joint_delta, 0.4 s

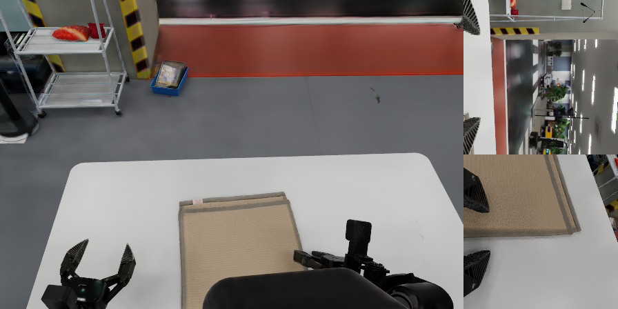R joints 2 -21 6 -110 -55 53 -16, 472 -152 20, 64 35 -68, 11 -92 -37, 49. L joints 28 23 8 -106 25 -16 -9, 451 334 154, 99 -13 -1, -13 -99 3, 95. Camera 21 50 934, 66 0 -75, 0 -100 0

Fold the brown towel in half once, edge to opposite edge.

R501501501500503498500451
